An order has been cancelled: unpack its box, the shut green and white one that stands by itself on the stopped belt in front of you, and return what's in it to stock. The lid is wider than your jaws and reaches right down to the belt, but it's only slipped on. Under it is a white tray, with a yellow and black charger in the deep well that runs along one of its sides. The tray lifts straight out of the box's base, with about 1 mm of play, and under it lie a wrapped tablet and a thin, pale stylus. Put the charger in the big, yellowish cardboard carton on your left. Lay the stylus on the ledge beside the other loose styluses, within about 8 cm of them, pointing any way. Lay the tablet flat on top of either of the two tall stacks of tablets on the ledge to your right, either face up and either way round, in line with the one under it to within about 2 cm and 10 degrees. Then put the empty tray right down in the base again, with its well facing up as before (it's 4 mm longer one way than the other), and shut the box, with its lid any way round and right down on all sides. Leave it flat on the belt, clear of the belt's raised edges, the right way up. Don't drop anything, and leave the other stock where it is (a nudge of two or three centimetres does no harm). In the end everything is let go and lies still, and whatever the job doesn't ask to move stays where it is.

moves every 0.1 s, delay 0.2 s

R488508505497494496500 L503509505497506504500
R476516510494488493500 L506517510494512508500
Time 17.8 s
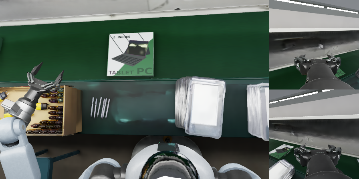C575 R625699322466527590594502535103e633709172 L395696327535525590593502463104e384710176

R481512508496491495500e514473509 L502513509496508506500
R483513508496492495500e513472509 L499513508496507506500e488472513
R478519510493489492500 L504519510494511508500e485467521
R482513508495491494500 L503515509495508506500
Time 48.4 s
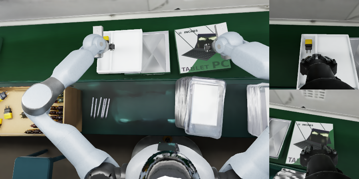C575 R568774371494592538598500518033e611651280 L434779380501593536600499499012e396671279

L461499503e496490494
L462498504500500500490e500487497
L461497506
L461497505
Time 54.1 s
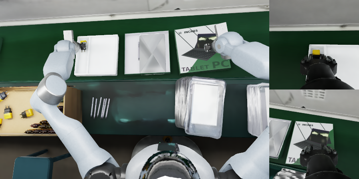C575 R568774371493592538598500518033e611651280 L384793396493586550600507502038e404673286

L502501500500500500464
hold
hold
L501484499
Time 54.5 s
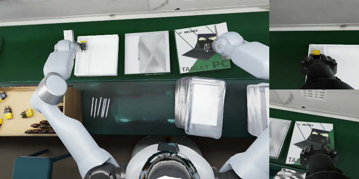C575 R568774371493592538598500518033e611651280 L385793396493586550600507502038e404673286

L500467499
L493456498
L488458492501499500490
L478462481502498500490
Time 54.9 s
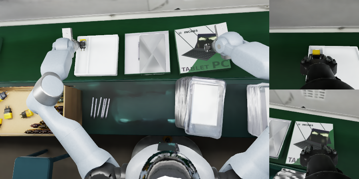C575 R568774371493592538598500518033e611651280 L385785395494586550600507501038e402668283

L472461475503498500490
L468461470504497499490
L470460469504497499490
L470460469504497499490e479475456
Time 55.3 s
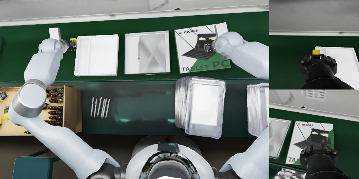C575 R568774371493592538598500518033e611651280 L376769387492585553600506504038e394657272

L471460470503498499490e483478457
L469459471504498500490
L468460470504497500490
L469462469504497499490
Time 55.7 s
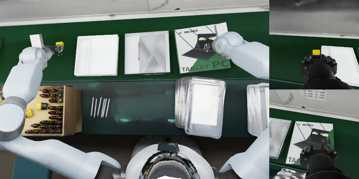C575 R568774371493592538598500518033e611651280 L364753375491582557600506508038e386648253

L469461469504497499490e494484458
L472470471504497499490e501481468
L476476475503498500490
L479482475502498500490
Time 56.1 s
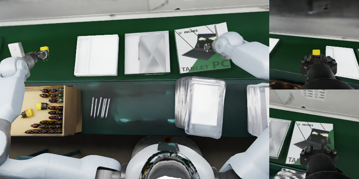C575 R568774371493592538598500518033e611651280 L352738362489579560599504512038e381644235

L485487484
L485489482502499500490e507485489
L482489476502499500490e510482486
L475488471502498501490
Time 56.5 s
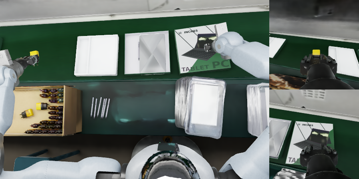C575 R568774371493592538598500518033e611651280 L345732353488577563599503515038e382639226

L484492481
L484494480502498500490
L482493475503498500490
L477495469502498500490e506490482
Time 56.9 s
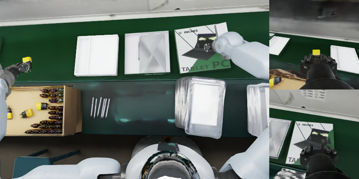C575 R568774371493592538598500518033e611651280 L338728344487575564599503516038e385635220

L485496480e505492490
L485498479502498500490
L482499474503498500490
L478501467
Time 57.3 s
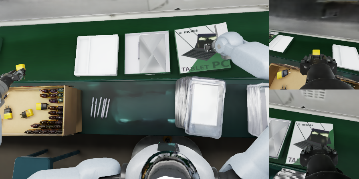C575 R568774371493592538598500518033e611651280 L332727334486574566598502518038e387632214

L486500479501499500490
L485499479502498500490
L482500473503498500490
L479502469
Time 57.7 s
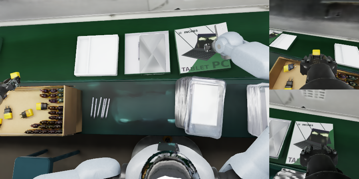C575 R568774371493592538598500518033e611651280 L326727324485572567598502520038e388631210

L485501478
L486499483502498501490
L486498483
L489501483
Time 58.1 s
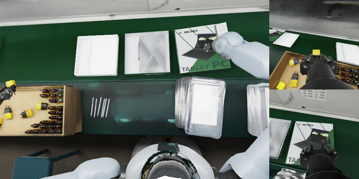C575 R568774371493592538598500518033e611651280 L320728314484570569598501522038e388631205

L491499488501499500490
L491498490
L492499491
L493498492
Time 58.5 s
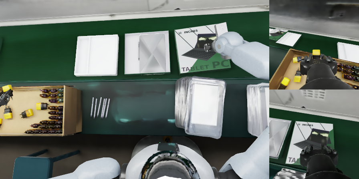C575 R568774371493592538598500518033e611651280 L317728308483569570597500523038e389631203

L493498493
L493498493501499500490
L493499493
L494499495
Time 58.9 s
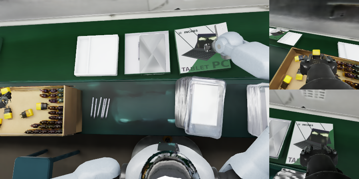C575 R568774371493592538598500518033e611651280 L316728305483569570597500524038e389631202

L496498498
L498499500
hold
L498499500
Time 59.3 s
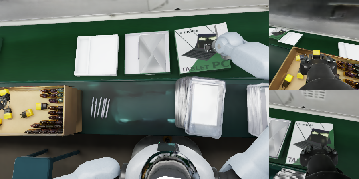C575 R568774371493592538598500518033e611651280 L314728303483569571597500524038e389631201

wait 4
L497515499498500500490
L495530497496500500490
L495537496495500499490
L493535497496500499490
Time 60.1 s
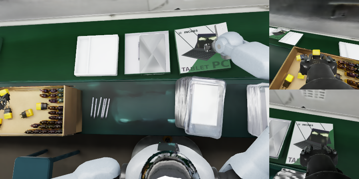C575 R568774371493592538598500518033e611651280 L313729303482569570597500524038e388632201

L492532497496500499490
L494530497496500499490
L496518498
L497513500
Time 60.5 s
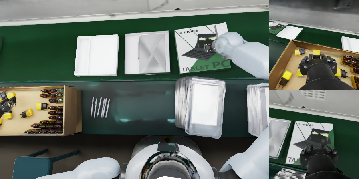C575 R568774371493592538598500518033e611651280 L311746302484574566597500524038e383639206

L497513500499500500490
L499510499
L499508499
L499508500
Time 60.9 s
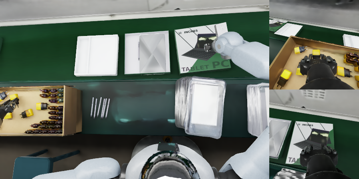C575 R568774371493592538598500518033e611651280 L310751302484575565597500524038e381642208

L500511500
L500507500
L499505500
L499506500
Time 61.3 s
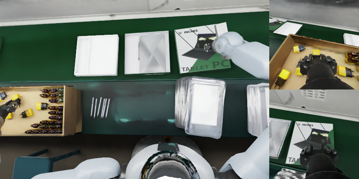C575 R568774371493592538598500518033e611651280 L310755302484575564597499524038e379644209

L500508500
L500508500
L500506500
L500503500
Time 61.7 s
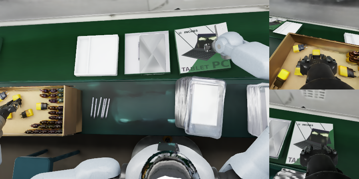C575 R568774371493592538598500518033e611651280 L310757303484575564597500524038e379645209

hold
L500500499499500501519
L500500499499500500519
L501500500500500500517
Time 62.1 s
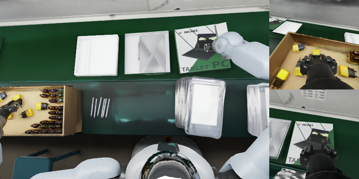C575 R568774371493592538598500518033e611651280 L310758303484575564597500524038e378646210

L500500500500500500506
hold
hold
hold
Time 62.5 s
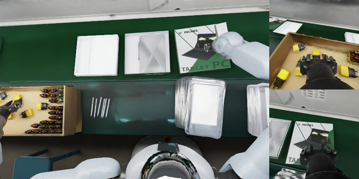C575 R568774371493592538598500518033e611651280 L310758302484575564597500524055e379646210

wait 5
L501485500
L501470499
L499459500
Re491492503 L501476500
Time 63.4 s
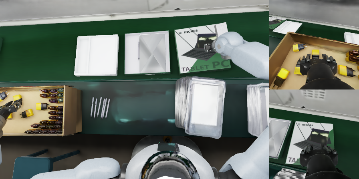C575 R568774371493592538598500518033e610651280 L310755302484576563597500524055e379644209

Re489490503 L508479504502502500500
L516475506503504500500
L515465508504505501500
L510479506503503501500
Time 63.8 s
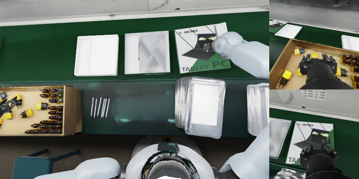C575 R568774371493592538598500518033e609649281 L312744303485575565597500523055e383638207

L514484507503504501500
Re489490503 L522481510503505500500
Re488490503 L525474513504506501500
L516484508503504501500
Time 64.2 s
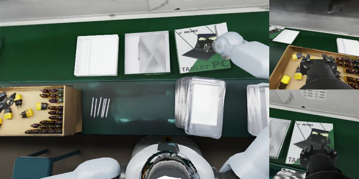C575 R568774371493592537598500518033e608649281 L318734306488572569599500517055e387634204

L520491508502505500460
L528493511501507500460
L535489515501508500460
Re491493503 L522494509501505500474
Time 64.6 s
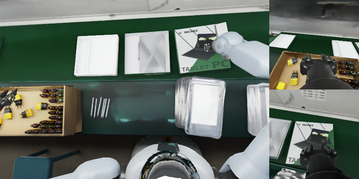C575 R568774371494592538598500518033e606647281 L326728310493569572600500510036e389631202

R494501499499495499540e487492505 L522498508500505500487
R489502498499491498540 L529501510500507500500
R486503498498490498536 L536499513500508500500
R491503498498494499517 L523501508500505500500
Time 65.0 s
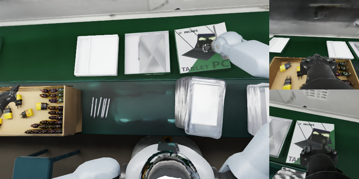C575 R566774371493593537597499522053e603645282 L336726315499568573600500501000e391629202

R490503498499494499507 L523500508500505501500
R488504497499491499500e483494506 L528500510500507501500
R484505496498490499500e479492508 L536499513500508500500
R493501499499494498500 L522500508500505500500
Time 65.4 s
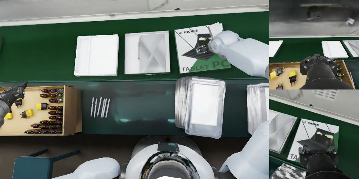C575 R562775370490593534594498533079e600645284 L347726319505568573600500493000e391628203

R493501500499494498500 L523501508499505500500
R489503498498491498500 L528501511499507500500
R485504497498490499500 L536500514500508500500
R491502498499494500500e485495505 L523501508500505500500
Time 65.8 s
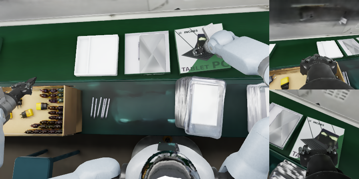C575 R557776369489594531590496544079e594643286 L358726324511569572599500484000e392627204

R491502498499494499500e483495505 L523502507500505500500
R489502499499491498500 L529502510499507500500
R486503499498490498500 L537502513499508500500
R492503498498494499500 L523502508500505500500
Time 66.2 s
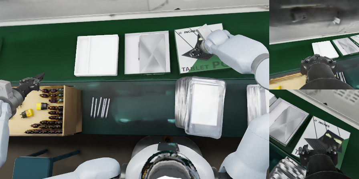C575 R552777368487595529584495554080e589642288 L369725328517569570597500476000e391627205

R490502499499494499500 L522504507500505500500
R488503498499492499500 L528506509500507501500
R484504497498490498500 L537506511499509501500
R491503498499494499500 L523504507499506500500
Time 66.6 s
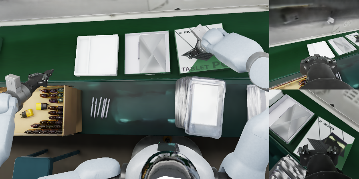C575 R548778367486596525577495563080e586643289 L379726332523569568594501467000e390628208

R491502498499494499500 L522506507499505500500
R488503497498491499500 L527510508499507501500
R484504498498489499500 L535511510499509501500
R491502500499494499500 L522507506500506501500
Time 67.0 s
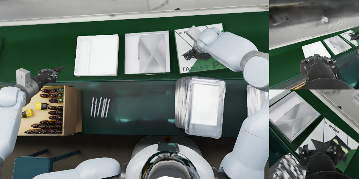C575 R544779366485596522569494572080e582644291 L390728336529570565591501458000e389629212

R491502499499494499500 L521509505499506501500
R488503497498491498500 L527513507499507502500
R484504497498490498500e494507505 L533515509499509502500
R490502499499494499500e501506503 L521510505499506501500
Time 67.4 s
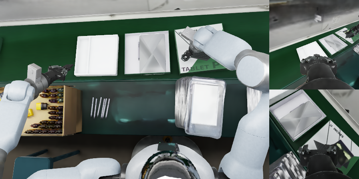C575 R539780365485597518560495580080e579645292 L401732340534572561586502449000e387631217

R490502498499494500500 L520512504499505501500
R489503497498491499500 L525516505499507502500
R484504497498490499500 L532520506498509502500
R491502499499494499500 L519513504498506501500
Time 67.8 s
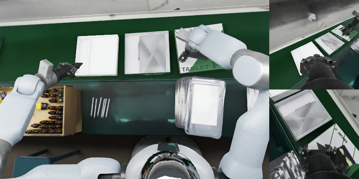C575 R535781365485598516552494585080e577647293 L409736342538573557582503443000e386633222

R491502499499494499500e499507503 L518513504499506501500
R488503498498491498500e498509504 L522517506499507502500
R484504497498490499500 L529521506498509502500
R490502498499494499500 L517513504499505502500
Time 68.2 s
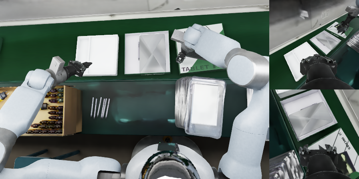C575 R531782364485598513542495591080e574648295 L419742344542575551575503434000e385636230

R490502498499494499500 L517513504499505502500e500507516
R487503497498491499500 L524517505499508503500e503509523
R484504497498490499500e494511505 L530521506498509502500
R492503499499494499500e503511504 L517513505499505502500
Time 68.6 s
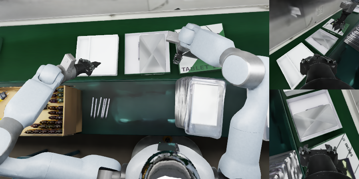C575 R525783363485599509530496595080e571651296 L431750346545578544567503426000e386638239

R490502498498494499500 L517513505499505502500
R489503497498491498500 L523517507499507502500
R484503497498490499500 L529520507499509502500
R492503498499494499500e501510503 L516513505499506502500
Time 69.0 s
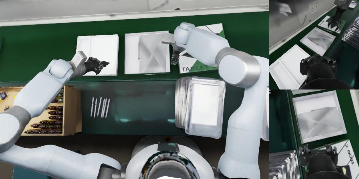C575 R520784362487599505518497598080e569654298 L440756348547580537560503420000e388640250

R492503499499494499500e502512504 L516513505499506502500
R487503496498492499500 L523517507499507502500e513508526
R483503496498490498500 L530521506499509503500
R489502498498493499500e497511503 L517513505499506502500
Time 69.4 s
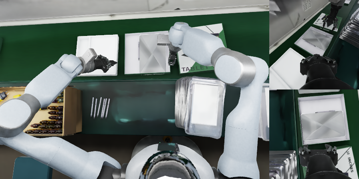C575 R516785361488599502507498600080e567658299 L449763350548582531551502414000e394642260

R498501500e508511502 L516514505499506502500
L519520507499507502500
R499500498 L525523505499509502500
R500501498 L514515505499506502500
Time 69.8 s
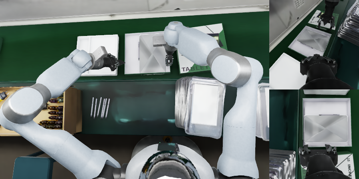C575 R513786361489599500499500600080e566661300 L458770352549584524542501409000e400645270

R500501498e507505501 L508514504500504502500
Re509507501 L506515504500504502500
L506517501499504501500
L504512503500504501500e503512508
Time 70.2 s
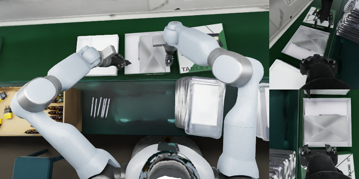C575 R513786361490599500499500600080e567662300 L464776353549585519535501406000e405648278

L502510503500503501500e502510506
L503507503
L502507502500502501500
Re508506500 L503506502
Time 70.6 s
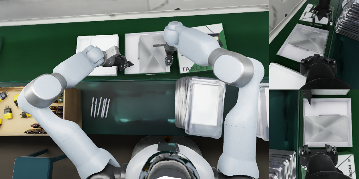C575 R513786360489599499499500600080e567663300 L467782353549586515530500404000e407652282

Re508506500 L503506503500502501500
L502506502
L501503502
L499501502
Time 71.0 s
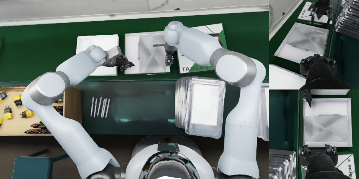C575 R513786360489599499499501600080e569664300 L468785353548587513527499404000e409654284

L499500503
L499500503
L500500501
hold
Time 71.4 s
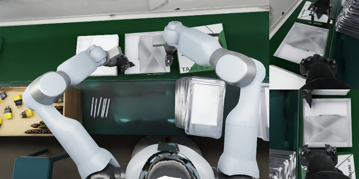C575 R513786360489599500499500600080e569664301 L468786353548587513527499404000e410654285

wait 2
R501510500 L501510499
R501518499 L501519498
R501517499 L500517497
R500513500 L499512499
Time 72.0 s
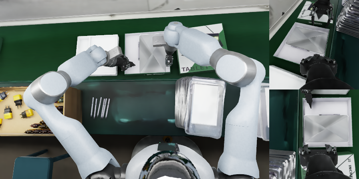C575 R513788360489599500500500600080e570666301 L468788354548587514527500404000e410655286

R500512502 L499511502
R500513500e504513501 L499512500
R500510500e505512501 L499509501
R499508500 L500507501
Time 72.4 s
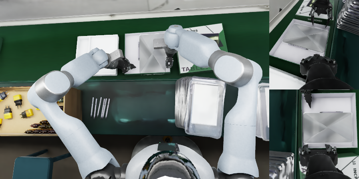C575 R513794360489599500499500600080e569670302 L468793353548587513527500404000e411659288

R500507501 L500507501
R500505501 L500505501
R499505501 L499504501
R499506501 L499505501
